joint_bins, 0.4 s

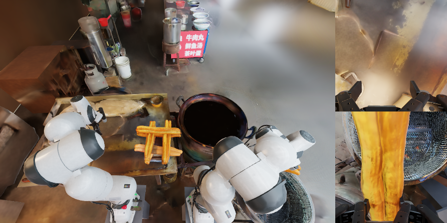R joints -65 -11 3 -142 3 128 49, 208 -638 245, 0 5 -100, -91 41 2, 52. L joints 1 -6 31 -138 5 133 86, 406 504 232, 0 1 -100, -85 -53 0, 90. Camera -120 -38 1156, 62 2 -78, 4 -100 0

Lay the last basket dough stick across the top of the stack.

139 121 133 122 142 121 129 150 128 128 128 128 128 128 128 255
